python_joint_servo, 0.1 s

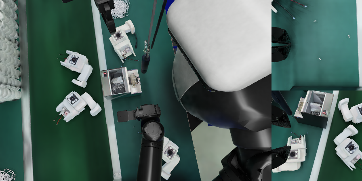R joints 69 -96 -71 -114 -153 73 -48, 295 -292 263, 0 24 -97, 26 -94 -23, 45. L joints 106 144 52 -127 140 -16 64, 190 81 13, 0 0 -100, -4 -100 0, 2. Camera 245 91 894, -3 -16 -99, -99 15 0
right.servo_j([1.201, -1.678, -1.240, -1.992, -2.675, 1.270, -0.846])
right.gripper.move(0.045)
left.servo_j([1.849, 2.512, 0.902, -2.209, 2.446, -0.272, 1.111])
left.gripper.move(0.002)

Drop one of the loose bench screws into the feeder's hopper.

left.servo_j([1.834, 2.496, 0.908, -2.236, 2.452, -0.271, 1.124])
left.gripper.move(0.000)
